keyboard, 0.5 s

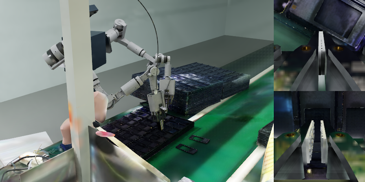R 132 779 1555, 17 98 -13, -64 1 -77, 8. L 185 796 1819, -4 95 -32, -99 1 16, 0. Camera 849, 0 34 94, 100 0 0

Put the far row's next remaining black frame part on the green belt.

R> d2 f19 s2 z2
